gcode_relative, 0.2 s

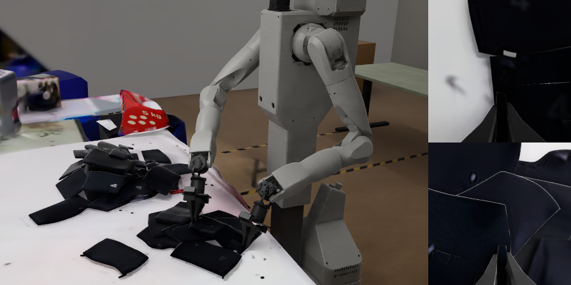R 565 272 59, 29 52 -80, 82 -57 -7, 9. L 425 450 17, 52 29 -81, 55 -83 6, 10. Base. Camera 1032 1757 935, -33 -88 -34, -94 35 0

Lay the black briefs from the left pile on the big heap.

T1 G91 G1 X0.2 Y1.5 Z1.1 A0.1 B0.0 C0.1 S0.0
T2 G91 G1 X0.8 Y-1.3 Z0.2 A-0.1 B-0.1 C-0.1 S0.0
